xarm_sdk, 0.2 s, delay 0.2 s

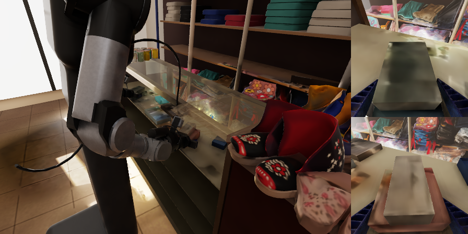R 311 -81 21, 84 43 -34, 45 -89 0, 102. L 341 560 20, 87 35 -34, 37 -93 0, 102. Camera -163 -675 553, 50 72 -49, 82 -57 0
right.set_servo_cartesian([310.9, -80.5, 20.6, -179.2, -70.2, 26.2])
right.set_gripper_position(842)
left.set_servo_cartesian([341.0, 560.2, 19.7, 179.3, -70.4, 22.5])
left.set_gripper_position(840)

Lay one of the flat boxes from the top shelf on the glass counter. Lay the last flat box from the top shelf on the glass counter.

right.set_servo_cartesian([292.3, -90.3, 23.0, -179.1, -70.2, 26.0])
right.set_gripper_position(850)
left.set_servo_cartesian([318.9, 550.5, 23.0, 179.3, -70.3, 22.5])
left.set_gripper_position(847)
